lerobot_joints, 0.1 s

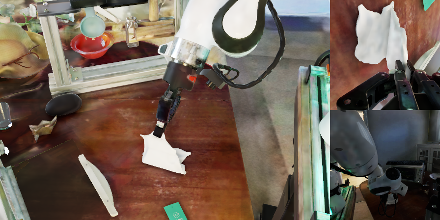R joints -78 57 48 -150 -39 177 0, 416 67 82, 18 62 -77, -2 78 62, 10. Camera 237 618 660, 22 -72 -66, -96 -29 0
{"j1.pos": -77.7, "j2.pos": 57.1, "j3.pos": 48.0, "j4.pos": -149.8, "j5.pos": -38.7, "j6.pos": 177.2, "j7.pos": 0.5, "grip.pos": 11}

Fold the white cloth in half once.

{"j1.pos": -85.6, "j2.pos": 59.2, "j3.pos": 50.9, "j4.pos": -147.9, "j5.pos": -38.7, "j6.pos": 170.2, "j7.pos": -3.9, "grip.pos": 58}
